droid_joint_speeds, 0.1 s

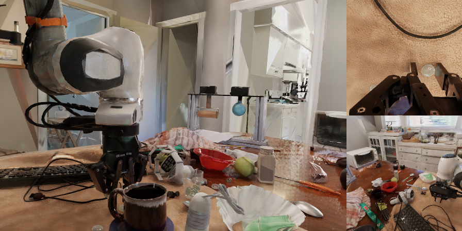R joints 6 14 -2 -152 -3 166 89, 417 27 22, 0 0 -100, 99 11 0, 29. Camera 173 -394 249, 67 73 -9, 74 -67 4

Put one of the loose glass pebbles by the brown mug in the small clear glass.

[0.00, 0.00, 0.00, 0.00, 0.00, 0.00, 0.00, 0.66]
